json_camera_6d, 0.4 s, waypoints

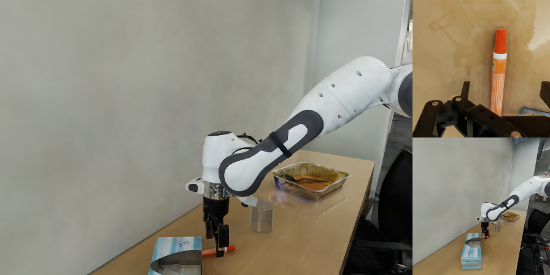R 24 324 774, -3 98 19, 29 19 -94, 89. Camera 518, 0 -97 -23
{"arm": {"position": [0.024, 0.324, 0.774], "rotation": [0.955, -0.031, 0.294, 0.295, 0.191, -0.936], "gripper": 0.089}}

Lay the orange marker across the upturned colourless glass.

{"arm": {"position": [0.023, 0.336, 0.782], "rotation": [0.958, -0.064, 0.279, 0.286, 0.217, -0.933], "gripper": 0.089}}
